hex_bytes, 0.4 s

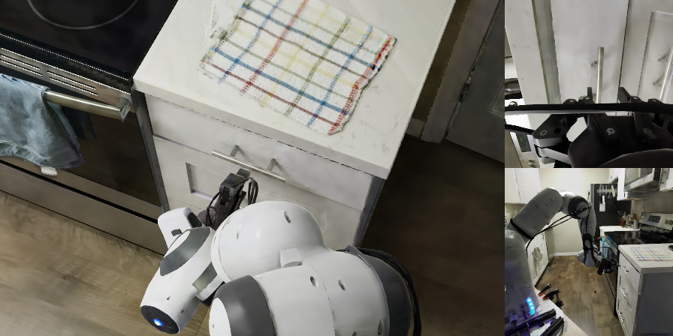R -20 1316 654, 37 37 86, -14 93 -34, 47. Camera 1190, 0 89 46, 100 0 0

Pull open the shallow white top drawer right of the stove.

804800803800800800772
